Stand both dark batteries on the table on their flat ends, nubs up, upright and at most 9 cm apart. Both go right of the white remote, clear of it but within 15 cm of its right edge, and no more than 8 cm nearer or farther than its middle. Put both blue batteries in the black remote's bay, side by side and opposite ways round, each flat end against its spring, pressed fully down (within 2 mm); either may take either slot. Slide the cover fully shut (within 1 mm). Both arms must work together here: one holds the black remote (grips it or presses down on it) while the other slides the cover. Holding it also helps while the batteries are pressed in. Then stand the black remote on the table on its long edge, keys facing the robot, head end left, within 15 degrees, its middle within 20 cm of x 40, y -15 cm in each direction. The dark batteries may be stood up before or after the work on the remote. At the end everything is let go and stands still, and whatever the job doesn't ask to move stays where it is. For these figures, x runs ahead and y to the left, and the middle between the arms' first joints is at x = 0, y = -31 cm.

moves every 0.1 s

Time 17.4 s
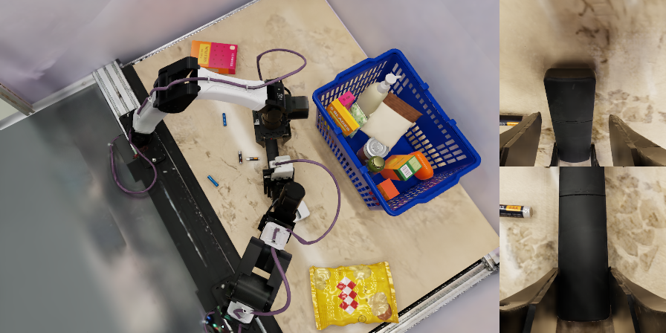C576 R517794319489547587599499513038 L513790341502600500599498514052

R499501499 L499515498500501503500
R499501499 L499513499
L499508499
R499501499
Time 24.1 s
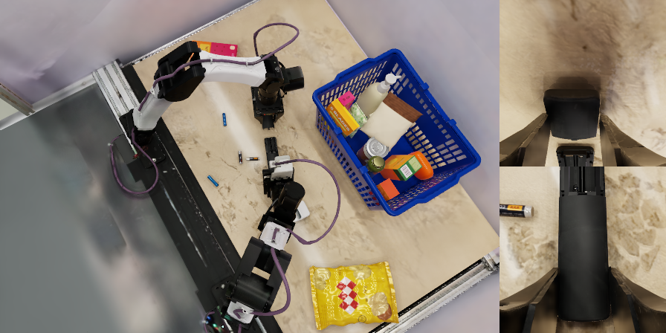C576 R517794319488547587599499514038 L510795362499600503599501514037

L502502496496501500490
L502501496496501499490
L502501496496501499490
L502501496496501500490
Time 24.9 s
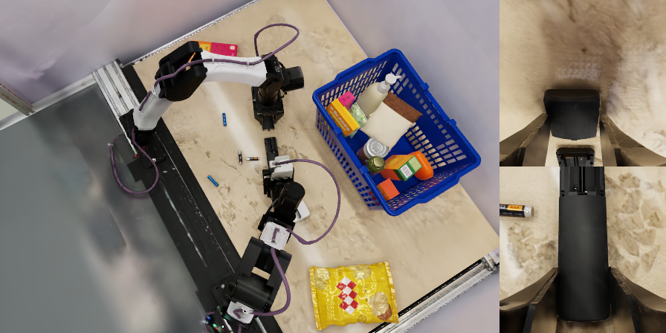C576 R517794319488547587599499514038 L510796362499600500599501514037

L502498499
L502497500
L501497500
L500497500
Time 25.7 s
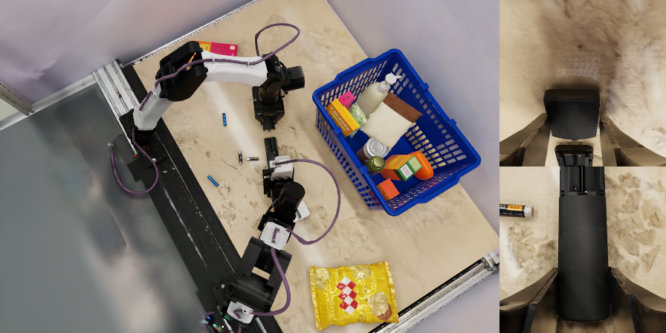C576 R517794319488547587599499514038 L510795361499600499599501513037

hold
L500499500501500500515
L500499500501500500515
L500499501501500500515
hold
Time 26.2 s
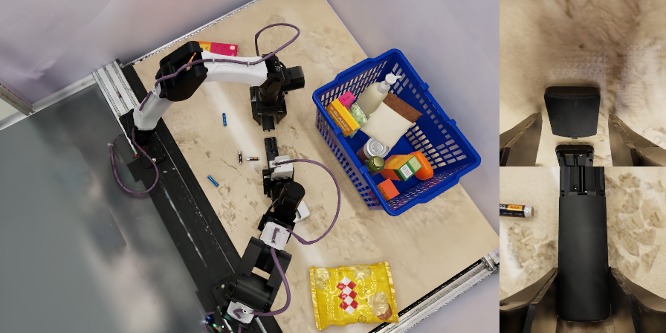C576 R517794319488547587599499514038 L510795361499600499599501513051

hold
hold
hold
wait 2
L499486500
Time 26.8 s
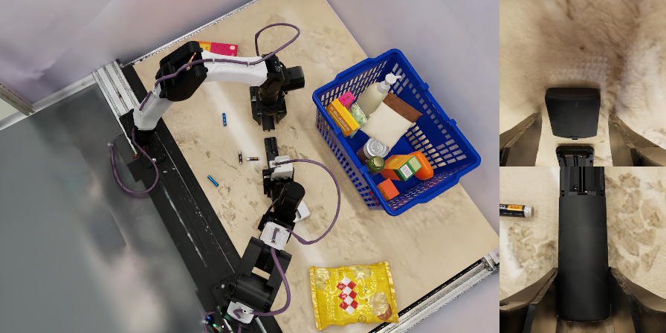C576 R517794319488547587599499514038 L510795361499600499599501513051

L498474499
L485469494500504499500
L472469489500508499500
L464472487500510499500
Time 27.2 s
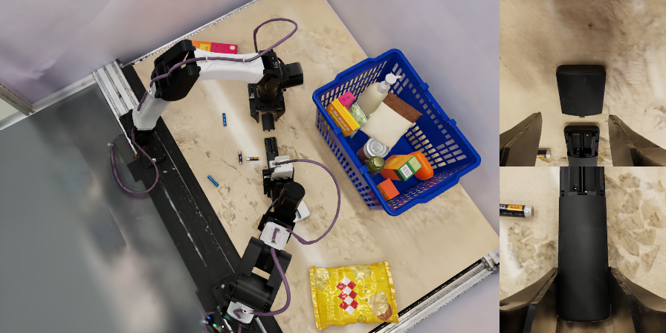C576 R517794319488547587599499514038 L509790361499600500599501512051

L456479484500513500500
L455486482500514501500
L455492481499515502500
L456491480499516500500
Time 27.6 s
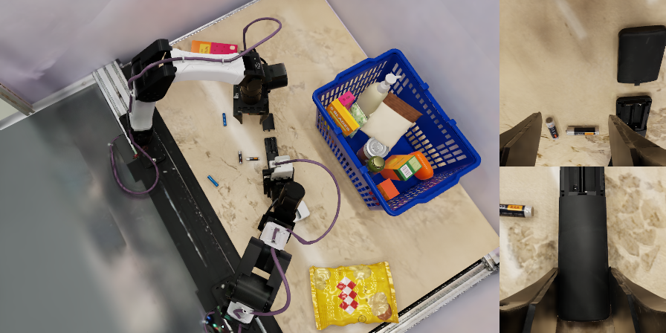C576 R517794319488547587599499514038 L495783357499600500600501500051

L456490481500516500500
L456490481500516500500
L457490481500516499500
L455491481499516500500
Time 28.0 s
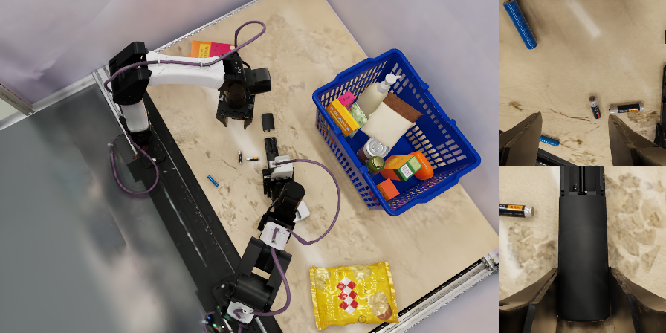C576 R517794319488547587599499514038 L484778351501600500599499487051

L454493482499516502500
L453493481499516502500
L452493481499516502500
L451495481499516503500
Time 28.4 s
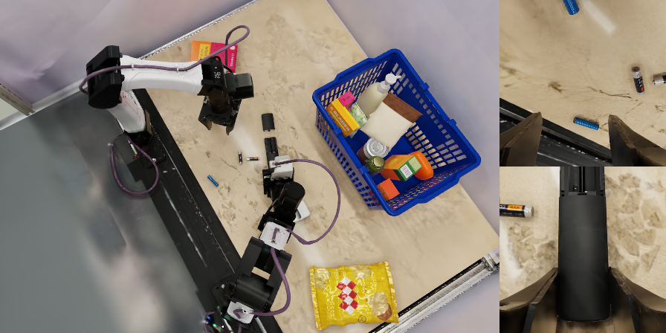C576 R517794319488547587599499514038 L472774347502600500597498474051

L451494482499516503500
L451495482499516503500
L451496482499515503500
L463499487500530504500
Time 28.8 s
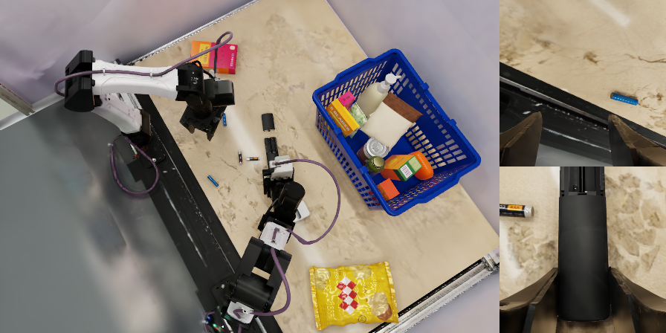C576 R517794319488547587599499514038 L460770341503600500592497460051

L476503492500545504500
L487507497500558505500
L493508499500565504500
L497505500500569502500
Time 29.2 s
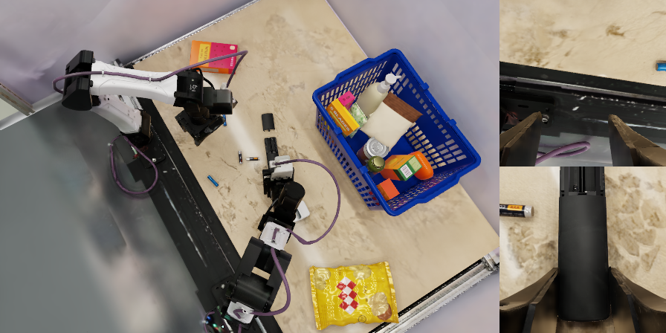C576 R517794319488547587599499514038 L455771340498600500562501422051

L500502500499571500500
L502501501499571499500
L503502502499571499500
L510508489499560499500
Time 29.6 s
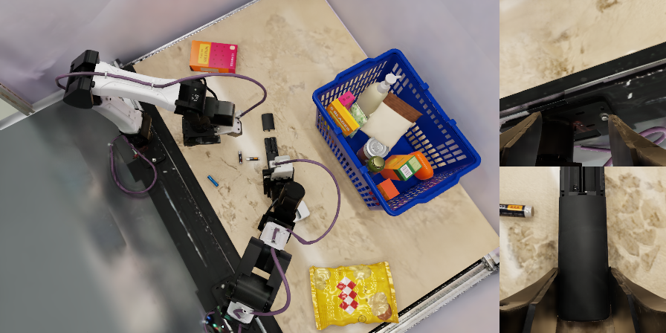C576 R517794319488547587599499514038 L454771339498600500502500400051

L516514476499548499500
L519516471499533499500
L523518466498526498500
L526518463497523496500
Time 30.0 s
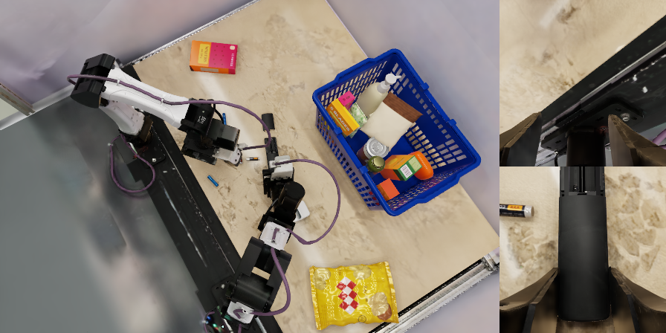C576 R517794319488547587599499514038 L456775333495600502469500405051

L524516466497520496500
L524518463497520496500
L523517464497519496500
L523516464497518497500
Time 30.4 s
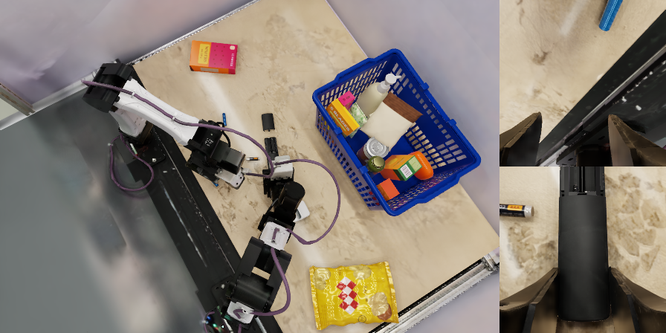C576 R517794319488547587599499514038 L462780322496600503448500414051

L518513473497514497500
L516511477497512497500
L513510480497510497500
L513510478497511498500
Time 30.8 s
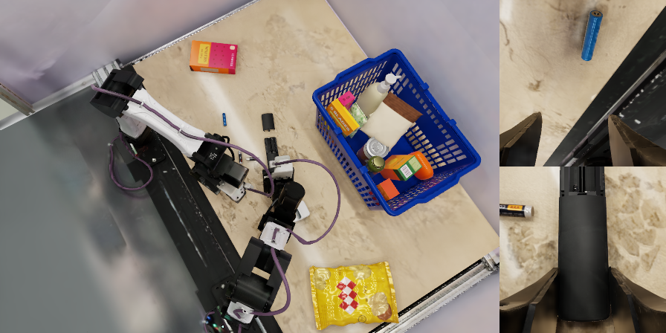C576 R517794319488547587599499514038 L465782316497600503439500420051

L512510479497510498500
L511509482497509498500
L510508484497507498500
L509508484497507498500
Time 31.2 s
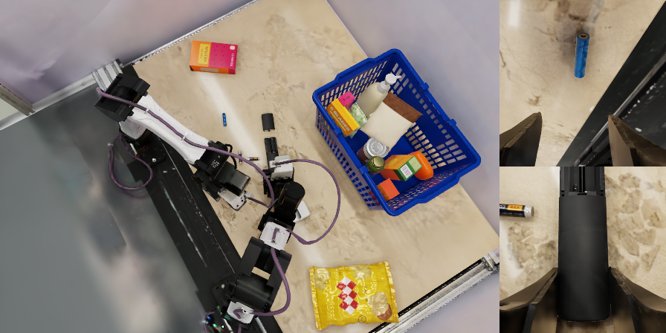C576 R517794319488547587599499514038 L467784313497600503434500425051

L509508484497507498500
L508508484497507499500
L507507486497506499500
L506506489497504499500
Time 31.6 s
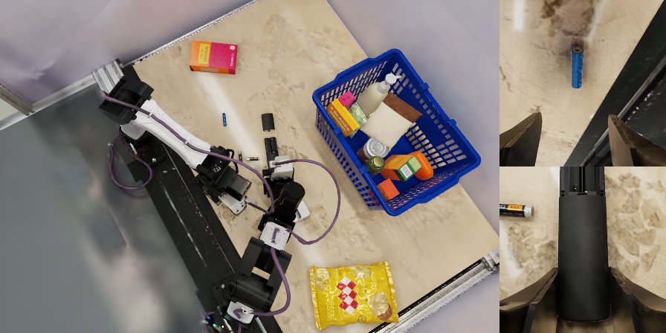C576 R517794319488547587599499514038 L468785311497600503431500427051

L505505491497503499500
L504504492497503499500
L504504492497503499500
L504505492497503499500
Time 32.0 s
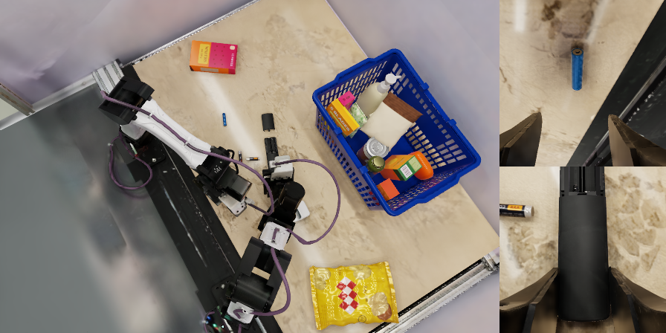C576 R517794319488547587599499514038 L469785311498600502430500428051

L503504492498502499500
L502503494
L501502496
hold
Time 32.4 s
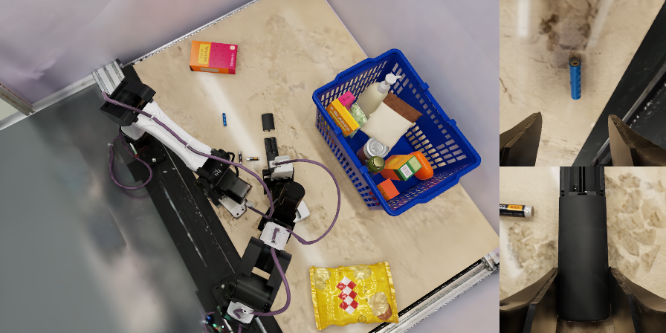C576 R517794319488547587599499514038 L470786309499600502429501429051

hold
hold
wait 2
L501505498505499505492
L502510496510498511492
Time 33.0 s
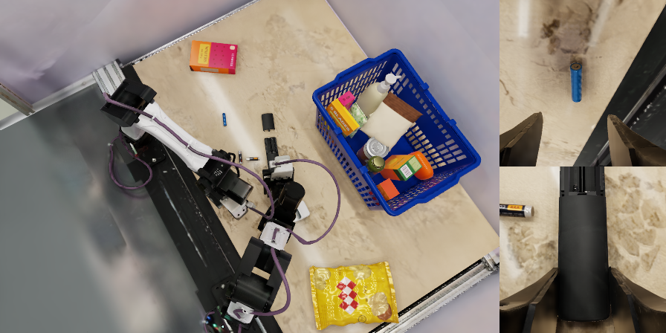C576 R517794319488547587599499514038 L471786308498600502429500430047

L502516495514498514494
L497518500516497516500
L491509507513497511500
L489500510509497507500
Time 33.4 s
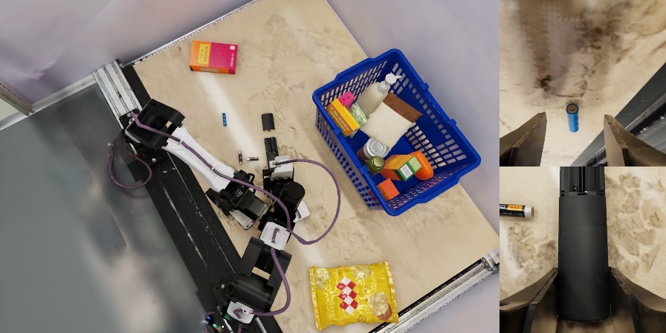C576 R517794319488547587599499514038 L474793304486599510429498430044

L490494511507498503500
L491493509506498502500
L493493508505498502500
L493494508505498501500
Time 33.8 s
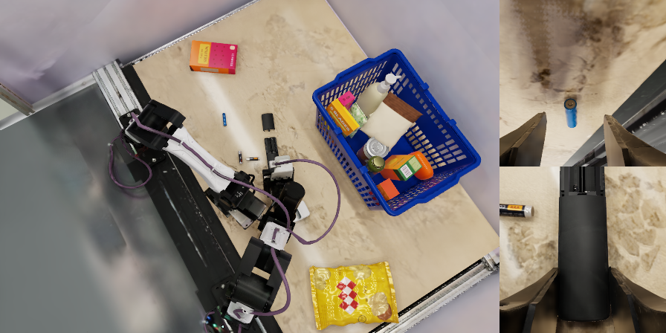C576 R517794319488547587599499514038 L472793305484598513430498429044

L495494507504498501500
L496496505
L498497503
L499498501
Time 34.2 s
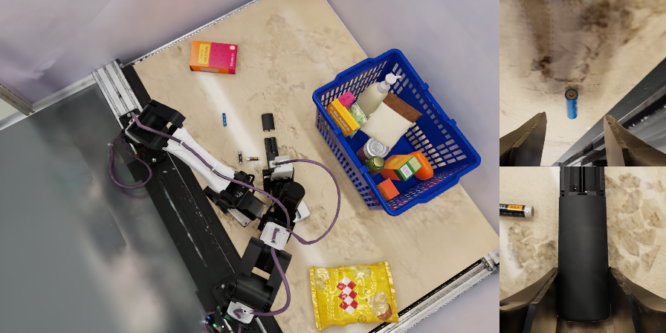C576 R517794319488547587599499514038 L471792307483597516431500428044

hold
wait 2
L501503499496501497500
L501506498494502495500
L501510498492502494500
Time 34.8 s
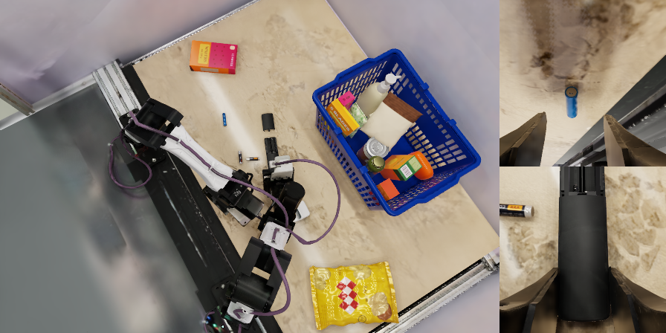C576 R517794319488547587599499514038 L471792307484597516431500428044

L503511497492502494500
L505513496494502495500
L506514496495502497500
L505514497496502498500
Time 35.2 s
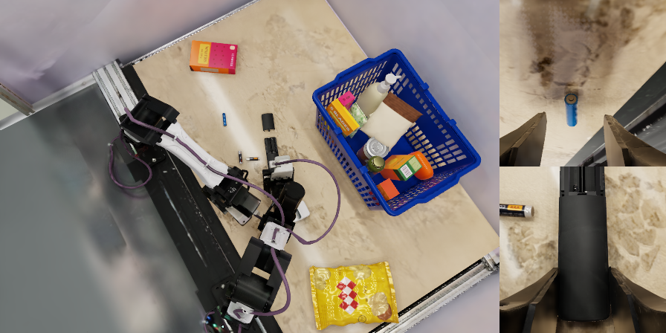C576 R517794319488547587599499514038 L471794307489599512431501428044

L503514498497502499500
L502513499
L501511499
L501510500
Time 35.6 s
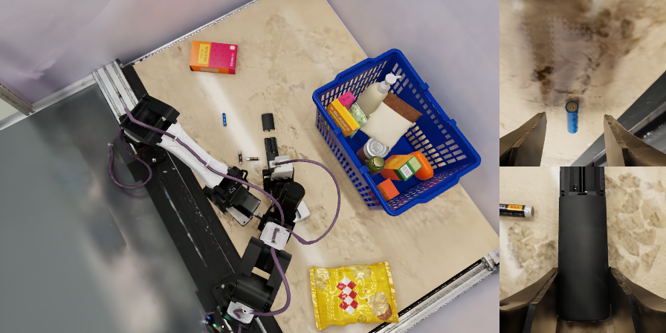C576 R517794319488547587599499514038 L471795307490599511431501428044

L500510500
L500509500
L500509501
L500508500
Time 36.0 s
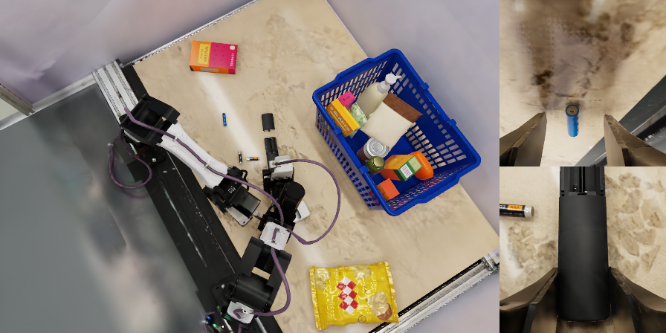C576 R517794319488547587599499514038 L471795307491599511430501429044

L500507500
L500505499
L499504500
L498503500
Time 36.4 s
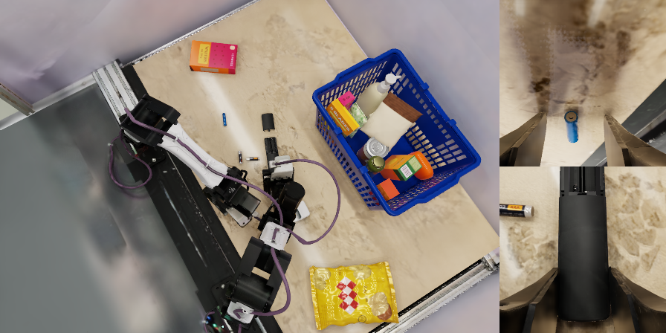C576 R517794319488547587599499514038 L472796306491599509429500430044

L498502501
L498501501
hold
L499501501
L499501501501499501460
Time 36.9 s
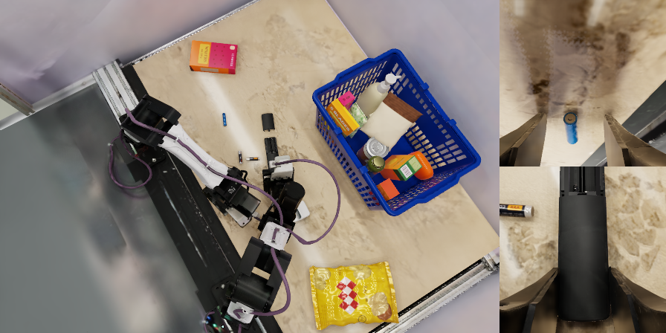C576 R517794319488547587599499514038 L472797306491599509429500430038

L499501501501499501460
L499501501501499500468
L500501501501500500491
L500501502501500500491
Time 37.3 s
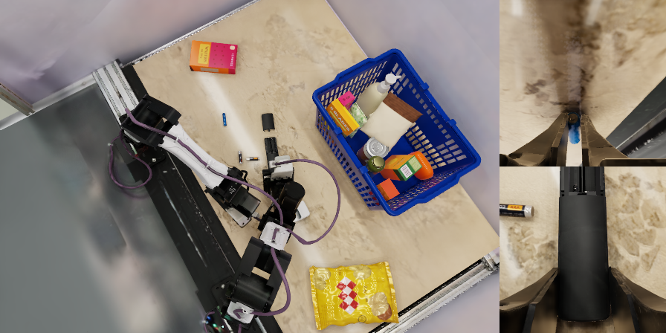C576 R517794319488547587599499514038 L471797306490599509429499430009

L500501502501499500491
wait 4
L499486501
L499472501
L495459510500495499491
L493447517498490497491
L489445527497485494491
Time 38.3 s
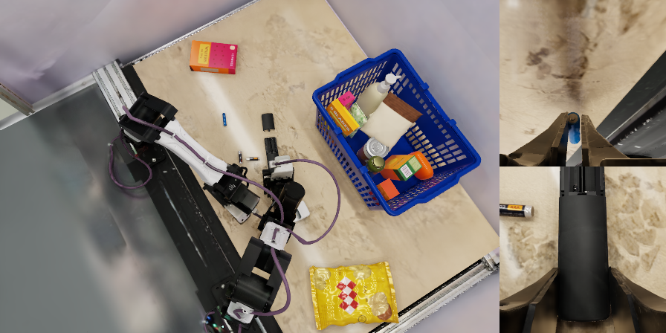C576 R517794319488547587599499514038 L470793308487599511431499428009

L485447534496481493491
L480460534497482495491
L477468536498482497491
L477471535498482497491
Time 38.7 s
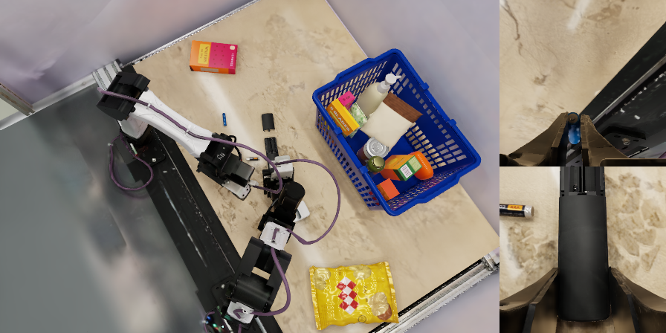C576 R517794319488547587599499514038 L466780320493600506447501415009

L479472532498483497491
L479469533497482495491
L479469533497482495491
L478472531497483496491
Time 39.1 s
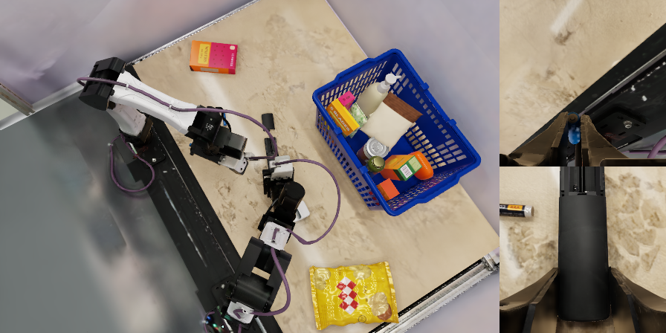C576 R517794319488547587599499514038 L462773331497600503463502407009

L483479520497467498491
L487487508498451499491
L491493500498436500491
L492494496498428500491
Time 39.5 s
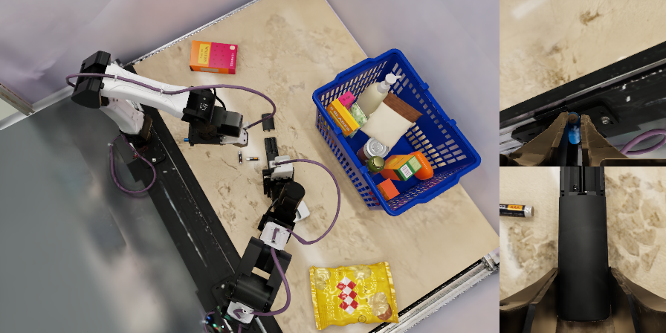C576 R517794319488547587599499514038 L459771336497600502507502400009

L494492495498424499491
L495491494499421498491
L496491494499420497491
L497492494499419498491
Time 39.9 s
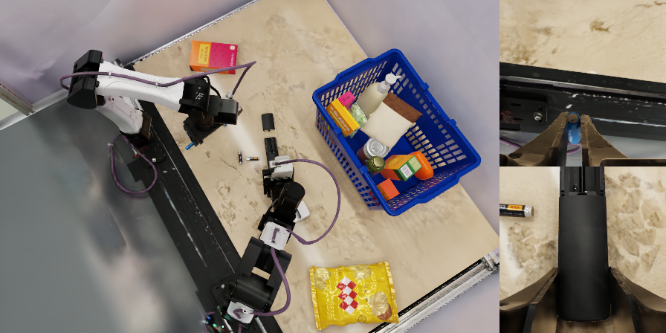C576 R517794319488547587599499514038 L458771336498600501571502430009

L512495498500437498491
L527499502501455498491
L540502505501470498491
L538499505501481496491
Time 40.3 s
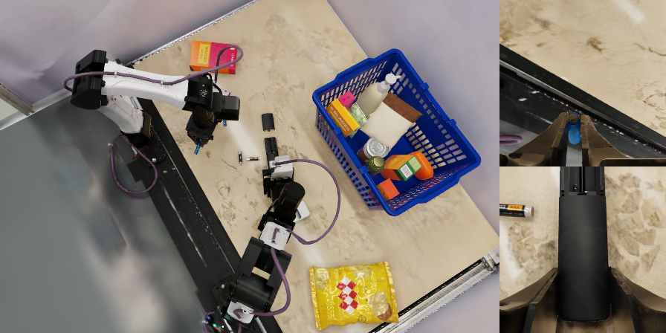C576 R517794319488547587599499514038 L462774336493600501594507468009

L546496506502485493491
L548495508503487492491
L555497510504486492491
L545497510503489493491
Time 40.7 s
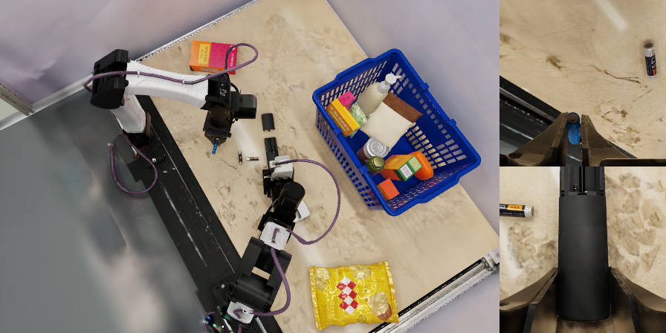C576 R517794319488547587599499514038 L473776338493600501598507480009

L544497511504488493491
L546496511504488493491
L553497512505487493491
L544496511505489493491
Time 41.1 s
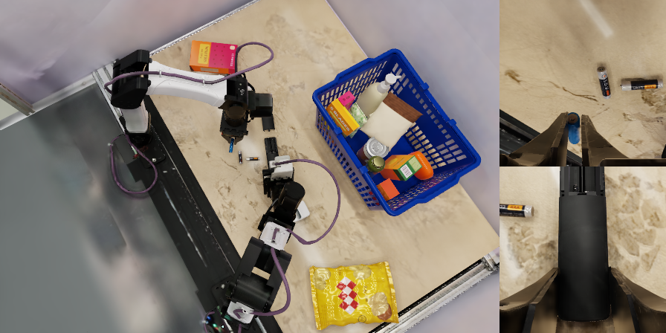C576 R517794319488547587599499514038 L485779340494600503599506490009

L543496512505489493491
L544495513505488494491
L552496514505486494491
L542495512505489495491
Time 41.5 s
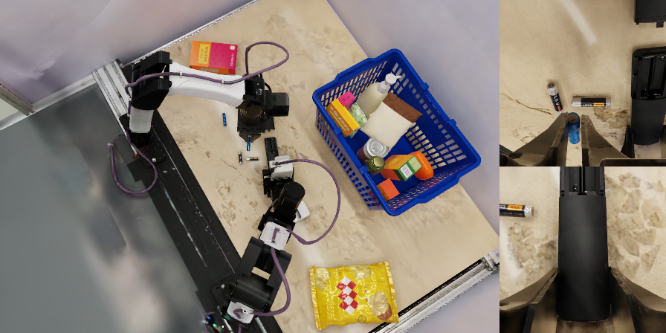C576 R517794319488547587599499514038 L497782342495600505600505500009

L535497511505490495491
L530495511504491496491
L532495511504491495491
L529496511504491496491
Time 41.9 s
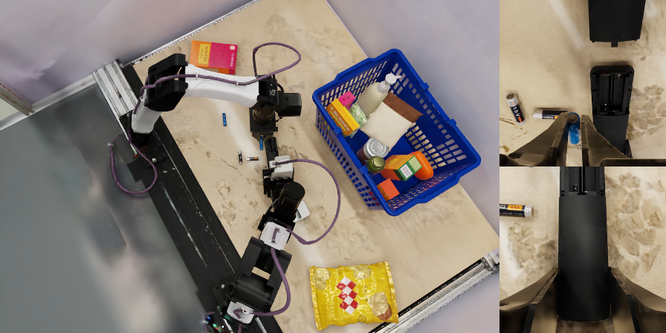C576 R517794319488547587599499514038 L505785344496600506600504508009

L522494509504493497491
L516494507503495497491
L512495507503496497491
L507496506503497497491
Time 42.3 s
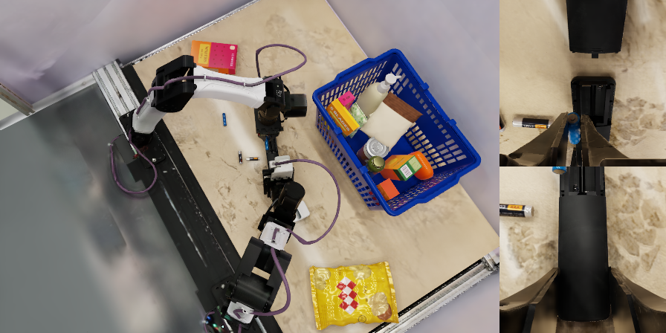C576 R517794319488547587599499514038 L508787345495600507599504511009

L507497506503498497491
L508499506503498496491
L507501506503498497491
L505501505502498497491
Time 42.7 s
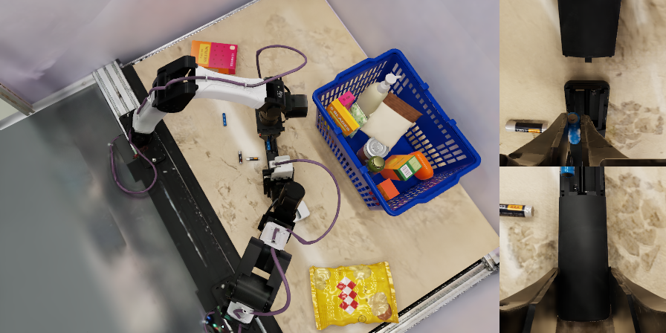C576 R517794319488547587599499514038 L510789345497600508599502513009

L503499505502499498491
L502497505502499498491
L503495505502499498491
L503495505502499498491
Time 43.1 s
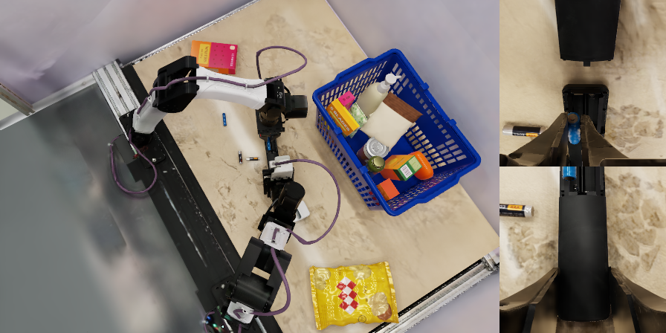C576 R517794319488547587599499514038 L510790345497600508599502513009

L502495505502499498491
L502495505
L502495504
L501495502
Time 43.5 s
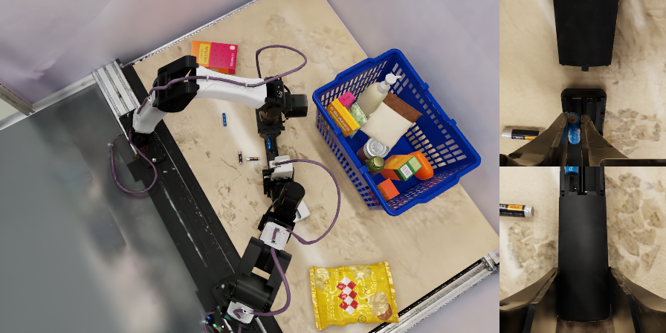C576 R517794319488547587599499514038 L510790346497600509599502513009

L501495501
L501495500
L501495499
L501495499
L501495499
L501495499
L501496499
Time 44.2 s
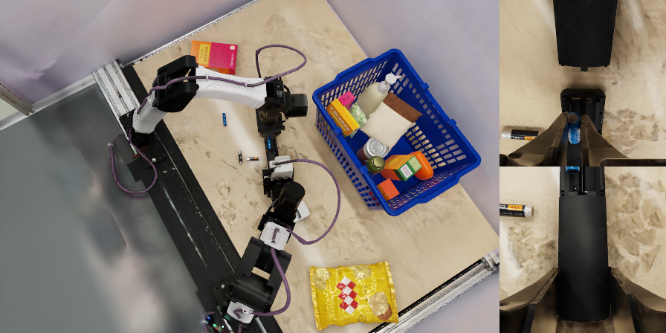C576 R517794319488547587599499514038 L510789346498600510599501514009

L501497499
L500498499
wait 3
L500503501
L500506502
L500509502
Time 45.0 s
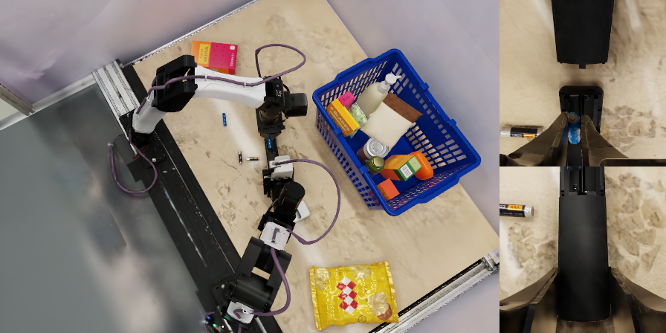C576 R517794319488547587599499514038 L510789346498600510599500514009

L500512502
L500512502
L500512501
L500513500
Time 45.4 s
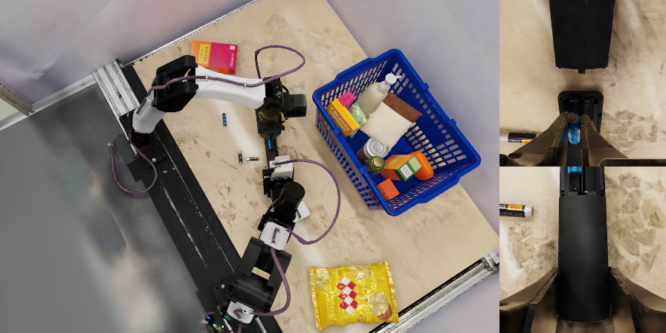C576 R517794319488547587599499514038 L511790346499600510599500514009

L500513499
L500512497
L500510497
L499510498
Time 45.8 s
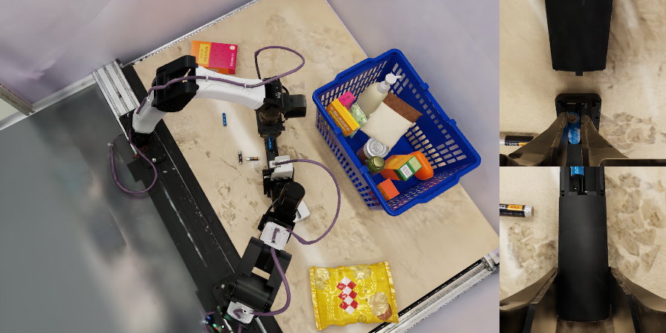C576 R517794319488547587599499514038 L511791346500600510599499514009

L498510499
L498510500
L498510499
L498510499
L498510499
L498509500
L498508500
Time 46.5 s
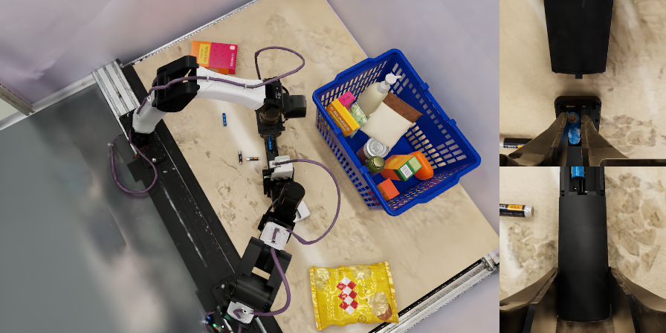C576 R517794319488547587599499514038 L511792346500600510599499514009

L498506500
L499503500
hold
hold
L499501500500500501514
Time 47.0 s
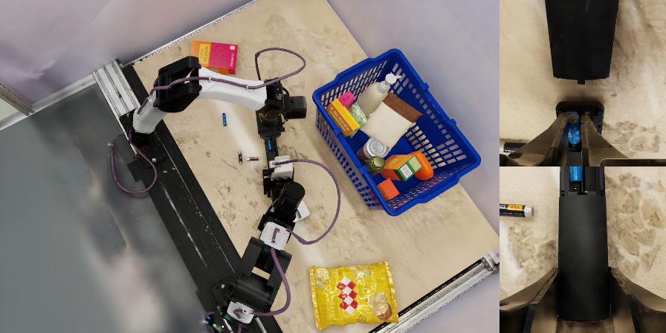C576 R517794319488547587599499514038 L511793346499600510599500514009

L499501499500500501507
L499500500500500500506
L500500500
hold
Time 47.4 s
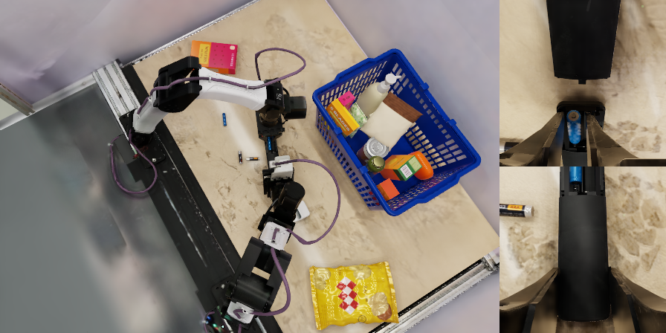C576 R517794319488547587599499514038 L510793346498600509599500514017

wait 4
L500494501498500500500
L500488502496500500500
L500488503488500499500
L500489503480500498500
L500489505474501497500
L500490504471502496500
